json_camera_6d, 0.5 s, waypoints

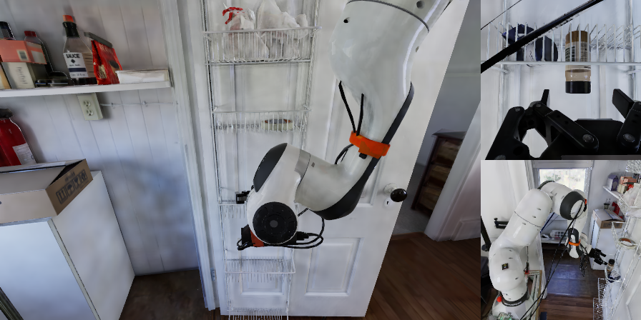R 61 108 662, 3 3 100, -100 3 3, 88. Camera 389, -3 -93 -38
{"arm": {"position": [0.061, 0.108, 0.662], "rotation": [0.030, 0.999, -0.036, -0.999, 0.031, 0.026], "gripper": 0.088}}

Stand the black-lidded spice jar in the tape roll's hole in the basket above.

{"arm": {"position": [0.059, 0.116, 0.713], "rotation": [0.032, 0.999, 0.001, -0.999, 0.032, 0.026], "gripper": 0.088}}
